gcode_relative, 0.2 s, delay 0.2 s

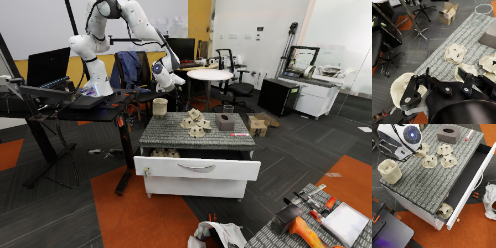R 554 91 169, 21 60 -77, 77 -59 -24, 88. Camera 817 -1062 598, -15 87 -47, 99 17 0

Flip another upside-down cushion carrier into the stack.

G91 G1 X19.1 Y9.5 Z-5.0 A-5.9 B3.3 C-4.0 S88.2
